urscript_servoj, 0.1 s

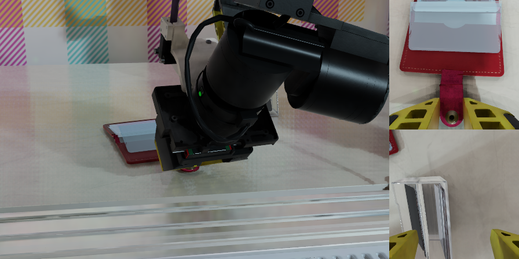R joints 23 128 113 -75 -13 -62, 386 -99 89, -9 21 -97, 99 -6 -10, 63. L joints -90 121 70 -55 -44 -110, 115 -1 14, 69 19 -70, 25 -97 -1, 19. Camera -373 65 197, 94 -14 -30, -14 -99 0
servoj([0.4084, 2.2378, 1.9688, -1.3009, -0.2246, -1.0895]) # right
rq_move(83) # right
servoj([-1.5719, 2.1052, 1.2253, -0.9529, -0.7656, -1.9174]) # left
rq_move(202) # left

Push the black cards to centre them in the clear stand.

servoj([0.4004, 2.2491, 1.9951, -1.3832, -0.2838, -1.1271]) # right
rq_move(86) # right
servoj([-1.5709, 2.1043, 1.2222, -0.9396, -0.7479, -1.9147]) # left
rq_move(255) # left
